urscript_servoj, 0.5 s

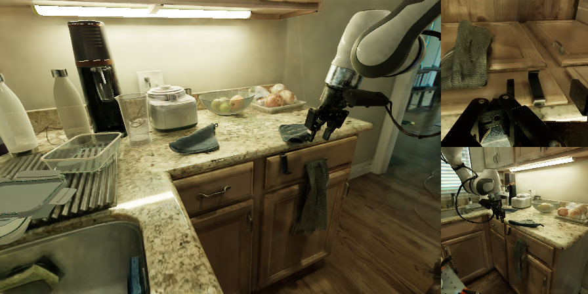R joints 1 -1 8 -146 10 158 13, 504 82 50, 22 8 -97, 20 97 12, 63. Camera 149 697 312, 76 -51 -40, -57 -82 -4
servoj([0.0174, -0.0219, 0.1420, -2.5452, 0.1685, 2.7573, 0.2217])
rq_move(71)

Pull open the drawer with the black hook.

servoj([0.0585, 0.2109, 0.1114, -2.5107, 0.0329, 3.0423, 0.3471])
rq_move(88)
